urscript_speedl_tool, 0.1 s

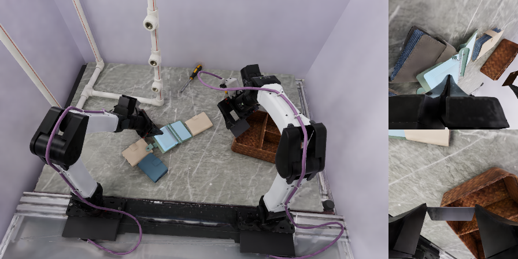R 176 767 514, -31 92 25, 75 8 65, 85. L -129 862 514, 58 73 36, 62 -68 39, 0. Camera 910, 2 85 52, 100 -2 0

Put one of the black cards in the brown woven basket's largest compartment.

speedl(in_tool([-0.055, 0.024, -0.031, 0.18, 0.00, -0.65]), a=5) # right
rq_move(30) # right
speedl(in_tool([0.000, 0.000, 0.000, 0.00, 0.00, 0.00]), a=5) # left
rq_move(255) # left
